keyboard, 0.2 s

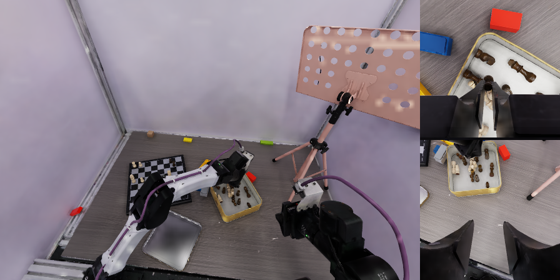R 241 561 251, -22 52 82, 97 0 25, 45. L 140 755 495, 43 73 53, 78 -1 -63, 11. Camera 828, 2 71 71, 100 -3 0

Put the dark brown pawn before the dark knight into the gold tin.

L> f5 x10
